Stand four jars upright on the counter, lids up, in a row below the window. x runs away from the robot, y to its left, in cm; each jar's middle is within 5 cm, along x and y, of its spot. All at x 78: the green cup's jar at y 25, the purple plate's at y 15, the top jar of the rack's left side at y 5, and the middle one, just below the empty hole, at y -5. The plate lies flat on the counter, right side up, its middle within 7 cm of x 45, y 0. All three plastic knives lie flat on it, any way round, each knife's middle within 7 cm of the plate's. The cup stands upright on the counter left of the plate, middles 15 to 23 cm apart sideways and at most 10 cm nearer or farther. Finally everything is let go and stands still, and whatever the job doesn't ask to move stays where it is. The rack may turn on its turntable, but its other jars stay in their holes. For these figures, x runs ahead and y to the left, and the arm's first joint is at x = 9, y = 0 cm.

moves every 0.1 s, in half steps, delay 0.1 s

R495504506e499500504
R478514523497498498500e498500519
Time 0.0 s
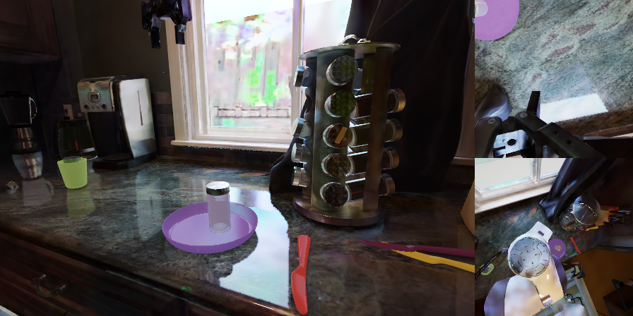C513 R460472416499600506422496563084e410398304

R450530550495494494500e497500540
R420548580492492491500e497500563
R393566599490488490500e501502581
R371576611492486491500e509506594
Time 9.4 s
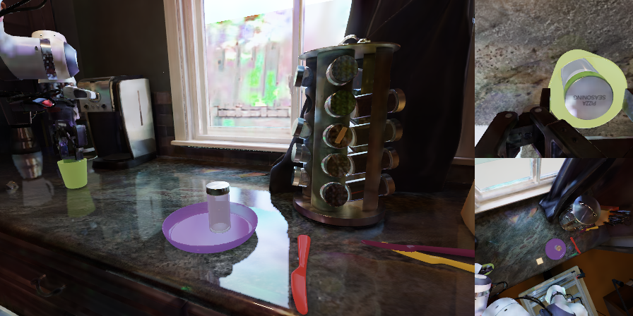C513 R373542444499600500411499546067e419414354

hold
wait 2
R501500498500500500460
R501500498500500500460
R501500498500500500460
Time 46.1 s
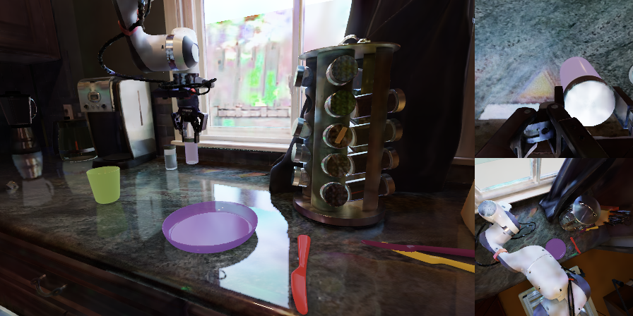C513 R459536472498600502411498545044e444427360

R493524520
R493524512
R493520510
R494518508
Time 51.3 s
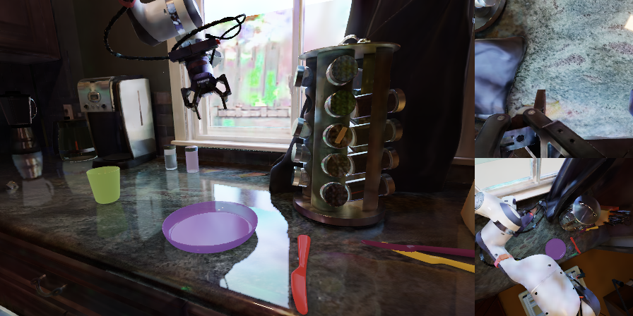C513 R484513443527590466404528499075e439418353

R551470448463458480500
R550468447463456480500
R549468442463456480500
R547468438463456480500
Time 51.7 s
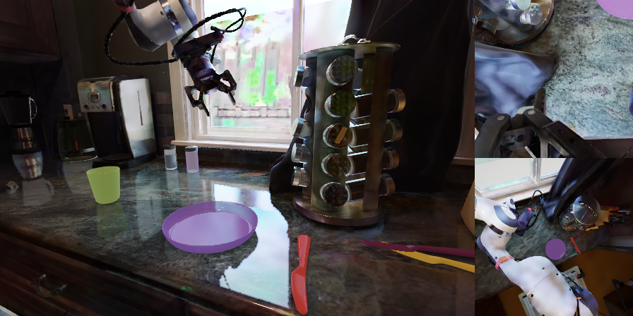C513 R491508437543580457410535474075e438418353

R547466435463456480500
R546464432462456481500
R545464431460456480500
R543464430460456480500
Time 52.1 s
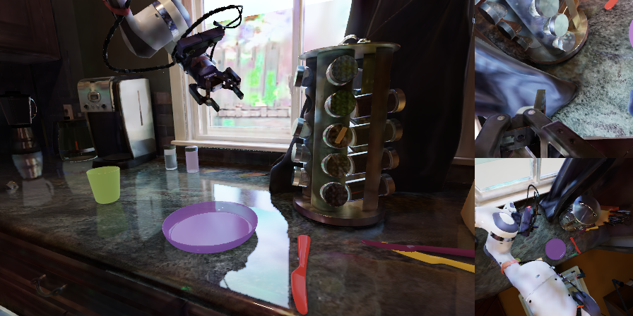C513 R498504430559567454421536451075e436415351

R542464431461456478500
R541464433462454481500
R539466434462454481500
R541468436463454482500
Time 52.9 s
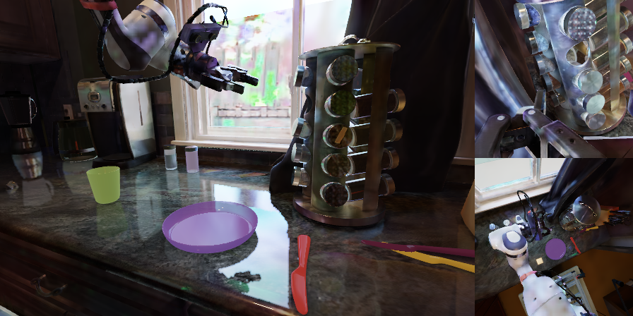C513 R511493414586534463454523414075e429407340

R520486450475468494500
R518486456475470494500
R520488460475468494500
R512498467482476497500
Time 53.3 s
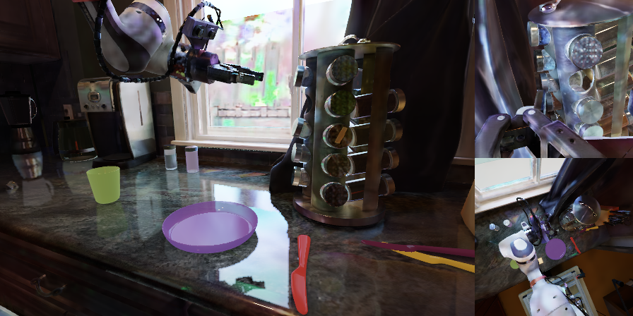C513 R515489409593524471468514406075e425404334

R511500468484478498500
R508500473486480499500
R508502476486480499500
R509502474486482499500
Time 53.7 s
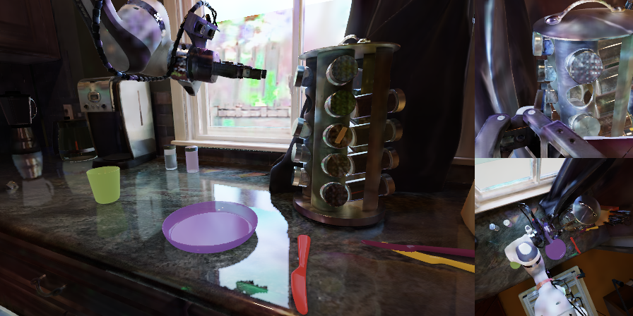C513 R518487406596519477476508403075e423402330

R509504474484482501500
R508504476484482501500
R507506478486484502500
R502508481490486503500
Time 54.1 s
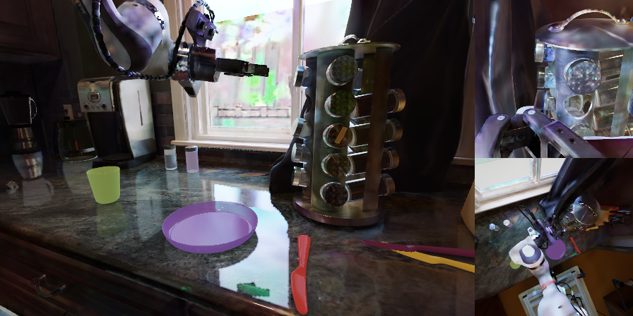C513 R520486404597515482481503402075e422402327

R499510484492490504500
R497512488495492504500
R497514490496492505500
R498514493496492505500
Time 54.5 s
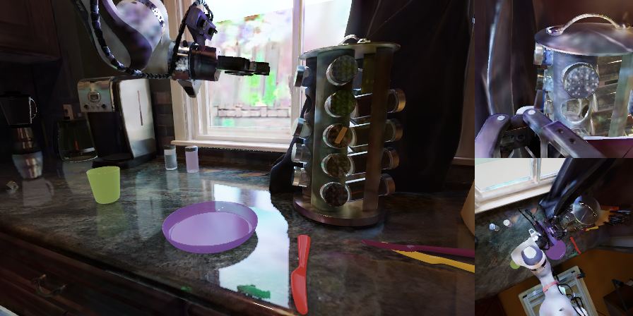C513 R520485403598514483483502401075e421401326

R498514493496492505500
R499510492496494505500
R499506492
R499502494
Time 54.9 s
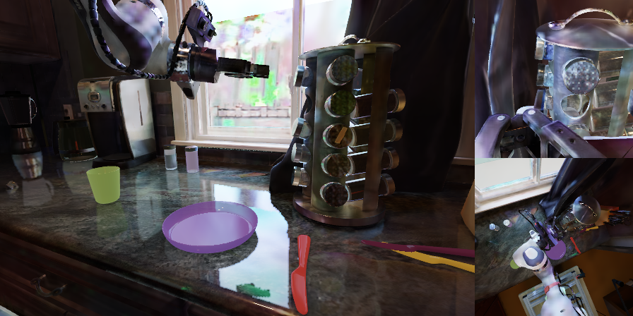C513 R520487402598516486486500401075e420401325

hold
hold
hold
hold
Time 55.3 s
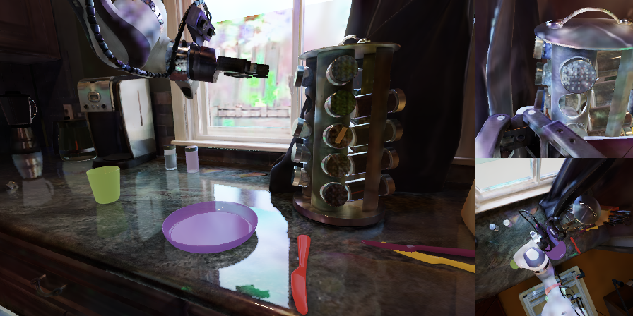C513 R520487401598516487487500401075e420400324

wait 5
R514504501
R526506499
R537510498500504500500
R542512497
R544516501
R548516503
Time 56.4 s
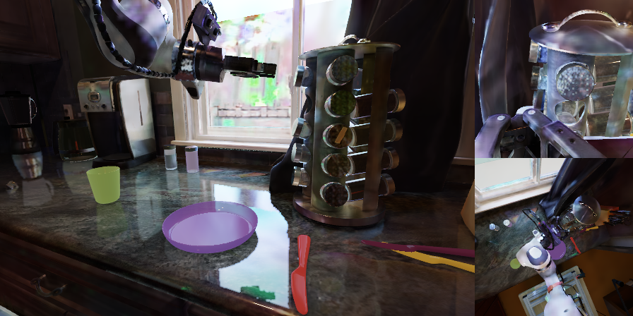C513 R524487399598515486486499401075e421401324

R546516505
R544514505503504500500
R534514508
R530514510
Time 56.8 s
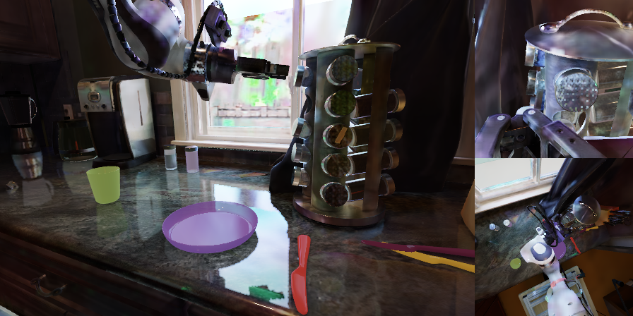C513 R530488398598515485485498401075e424401325

R526512509
R526512509
R521510508
R521510508
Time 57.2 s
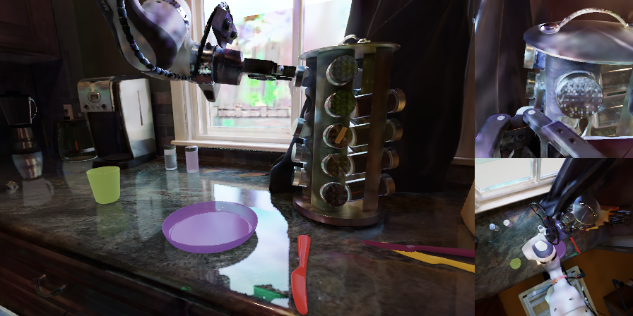C513 R533489398598515484484498401075e426402327

R521510508
R518510509
R514510508
R510510510
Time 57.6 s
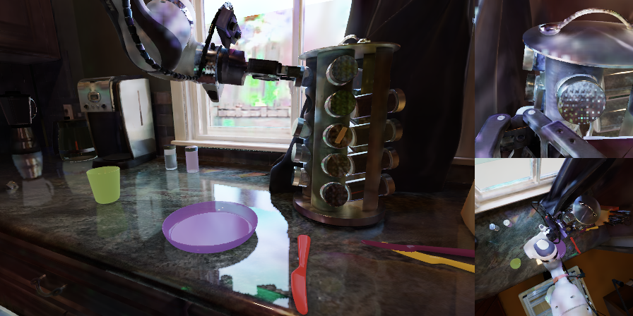C513 R535489397597515484484498401075e426402327

R507508510
R507508510
R507508510
R506508509
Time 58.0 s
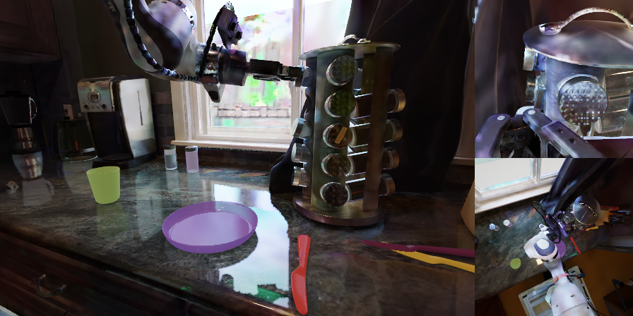C513 R536489398597515484484498401075e427402328

R504506505
R502504504
hold
hold
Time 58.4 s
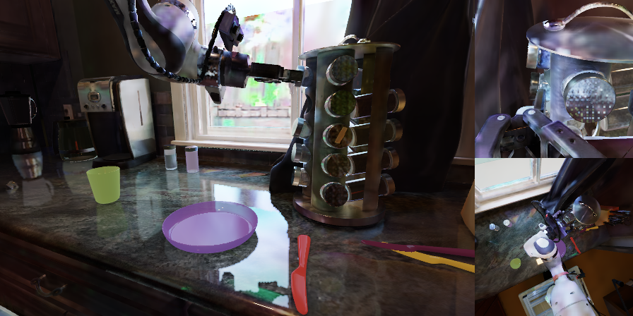C513 R536491399597516484484500401075e428403329

R498496499
R500496497
R498496496
R498496496
R497496498
R497496498
R497498498
R497496498500500500460
R497496498500500500460
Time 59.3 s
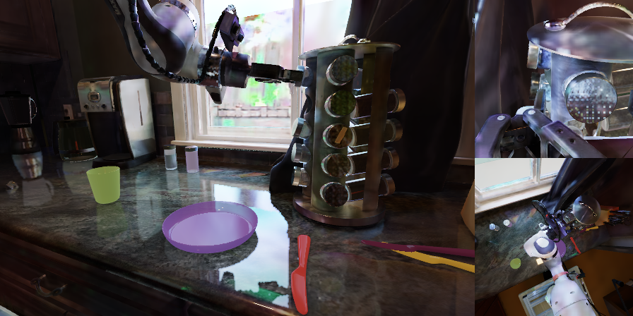C513 R537491399597516484484500401073e428403329

R497496498500500500460
R497498498500500500460
R497498498500500500460
R497498498500500500460
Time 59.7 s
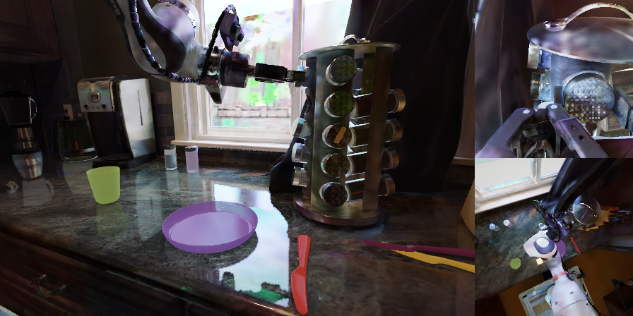C513 R537490399597516484484500401045e428403329

R498498496500500500460
R498498496500500500460
hold
hold
hold
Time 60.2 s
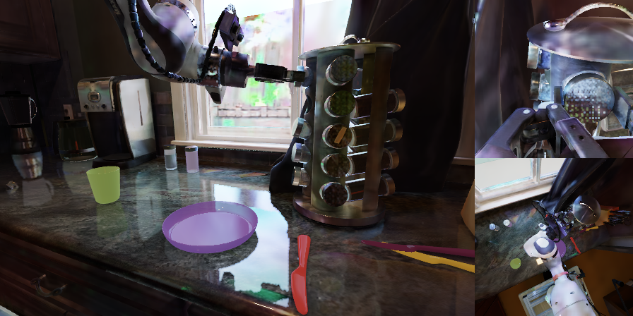C513 R536490399597516484484500401045e428403329

hold
hold
hold
R500498500498496483490
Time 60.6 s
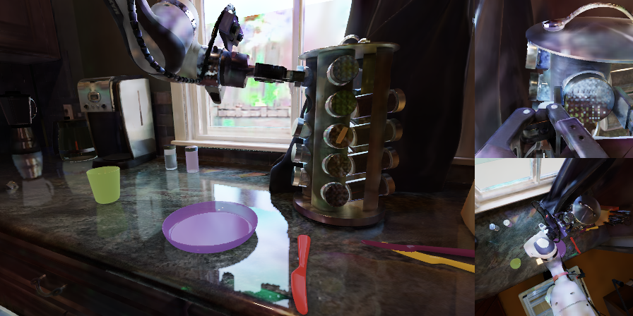C513 R536490399597516484484500401045e428403329

R499500502494492468490
R486500502494494468490
R474498508496496475490
R465498514499498484490
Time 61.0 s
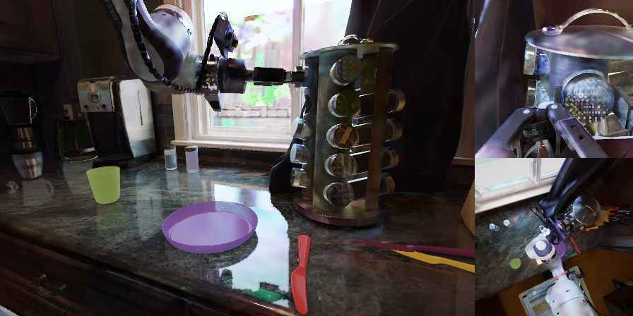C513 R535491397599506487487499401045e429403330

R458498519500498490490
R454498521500498493490
R451498518
R448498516
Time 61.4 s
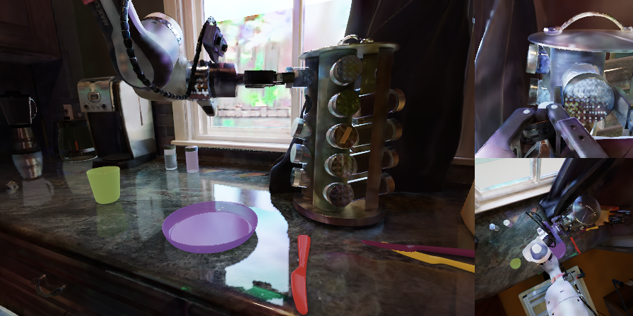C513 R530491398599501488488499401045e428403331

R446498512
R444498508
R445500506
R445500506
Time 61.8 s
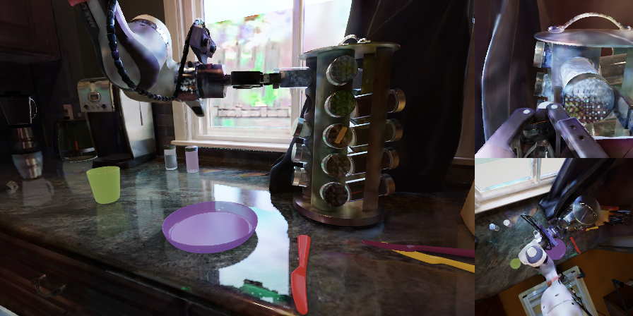C513 R523490400599501489489499401045e426403331

R445500506
R444498505
R442498504
R430500507
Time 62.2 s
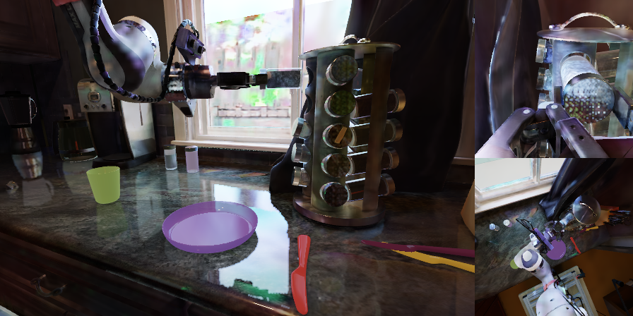C513 R516491401599501489489499401045e423403330

R417500510
R416508522506508505490
R424516531513514512490
R444526545522522521490
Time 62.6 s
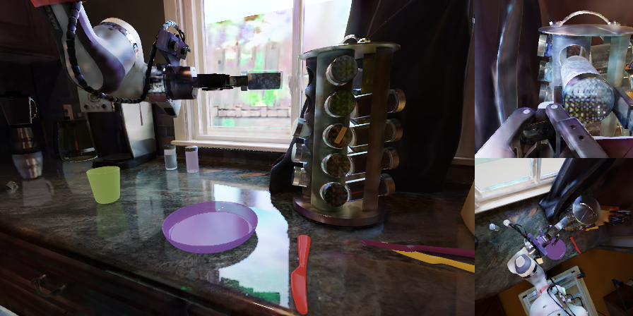C513 R505491403599502488488501401045e421402331

R462532557528528529490
R474544568529532534490
R479558577531532538490
R480566583533532540490
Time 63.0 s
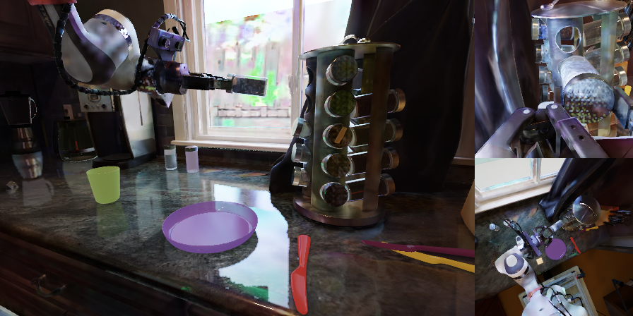C513 R499493408596517478475512404045e420403333

R479572587533532540490
R478572586532532541490
R478572586532532541490
R478572586533532542490
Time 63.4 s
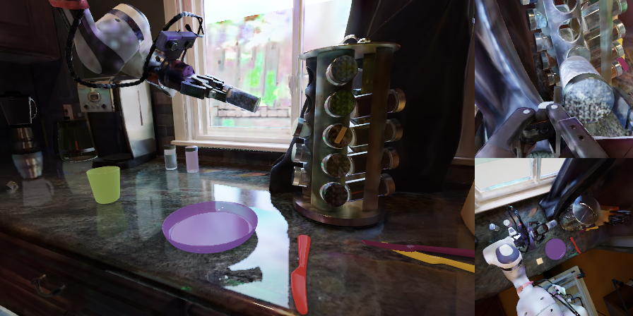C513 R495499417587539469459521411045e425406339

R481570586533532542490
R481570586533532542490
R479570584532532541490
R478570586532532541490
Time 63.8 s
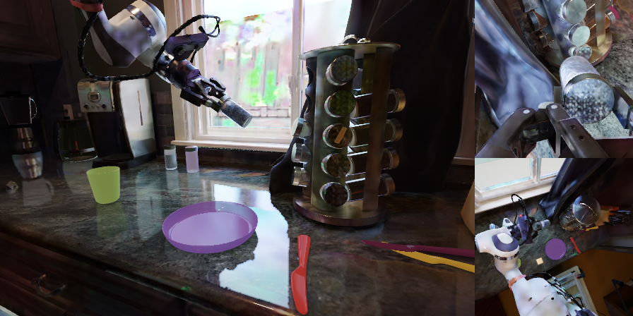C513 R492506427573560466443526422045e429409344

R475570586533532542490
R475570586533532542490
R475568586533532542490
R475566586533532542490
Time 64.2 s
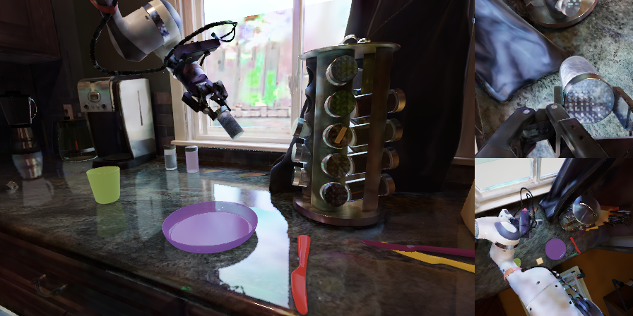C513 R489513436555578469427526437045e435413348

R475566586532532544490
R473566585532532544490
R472566587532530544490
R472566587533530542490
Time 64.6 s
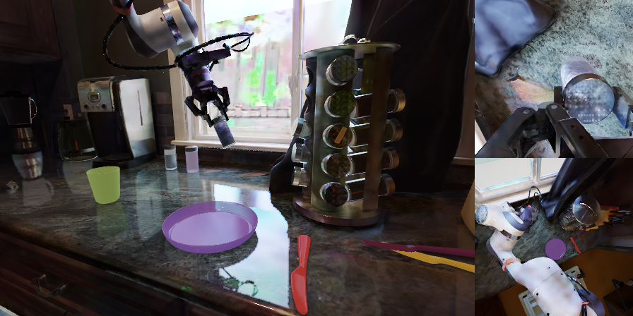C513 R486519446534591477414520452045e440417350

R472564587533530542490
R473564582532532544490
R474566578532532544490
R478568566525526536490
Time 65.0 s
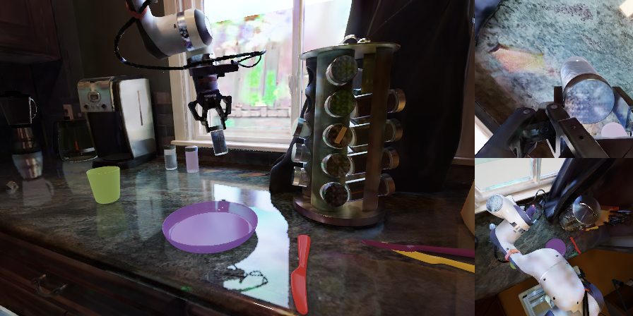C513 R483526456514599490406510468045e446421352

R481568556518518529490
R482568544511512518490
R482564537506508515490
R486552529503504510490
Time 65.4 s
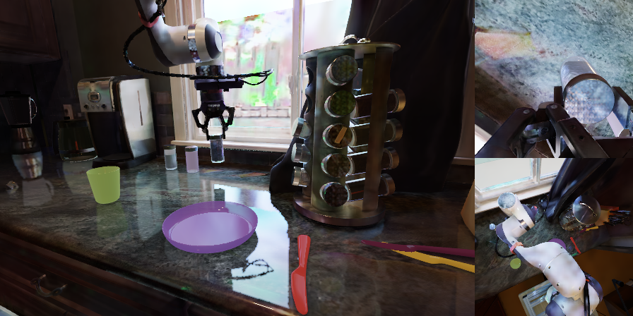C513 R482534461503600499403503477045e451425353

R489546524501504508490
R492540524502502507490
R493540522501502506490
R494540521
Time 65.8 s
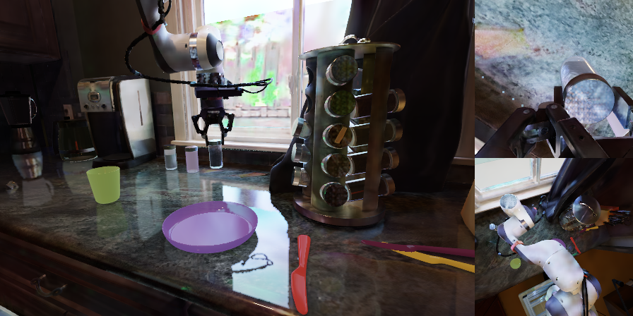C513 R481538462501600499403501477045e452427354

R496540519
R498540519
R498538519
R500534517
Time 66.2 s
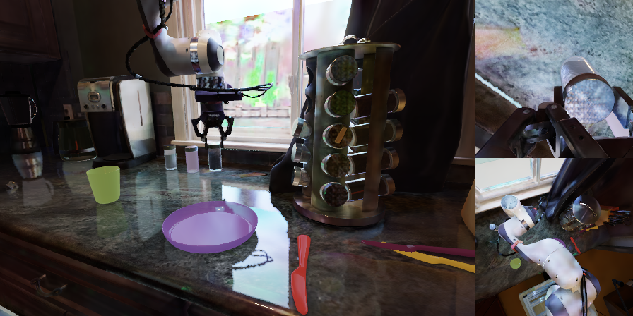C513 R480541462500600500403500477045e453428355

R502528517
R502524517
R502522517
R502522517
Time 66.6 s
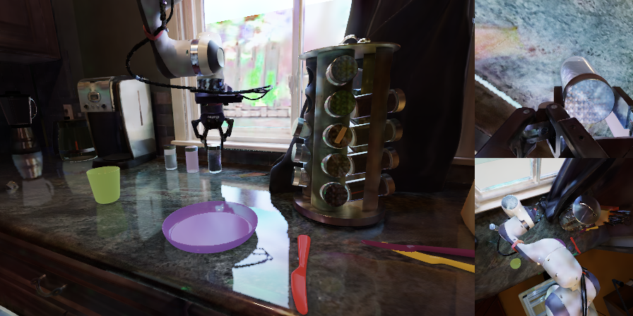C513 R480542462499600500403499478045e454429355

R502522517
R502522514
R502516511
R502508507
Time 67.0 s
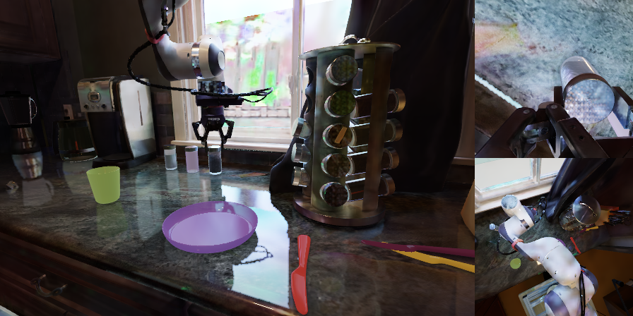C513 R480544464499600500402499478045e454431357

hold
hold
R501498496
R499498494
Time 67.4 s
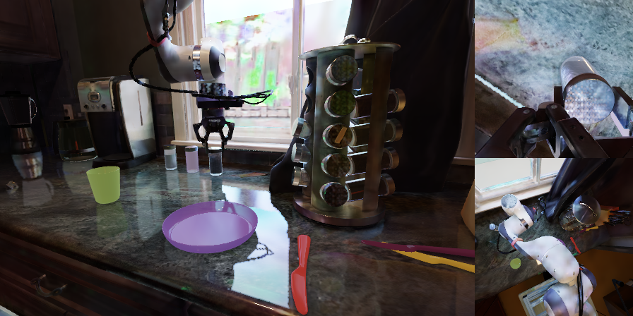C513 R480545465499600500402499478045e454432358

R499498494
R499498494
R499498494
R499498494
R499498494
R499498494
R498496496500500500529
R498496496500500500529
R498496496500500500529
R498496496500500500522
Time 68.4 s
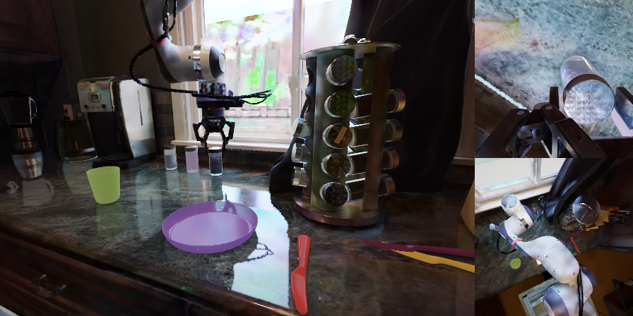C513 R480545465499600500402499478057e454432358

R498478496500500500513
R498460496500500500505
R499440492
R497426490
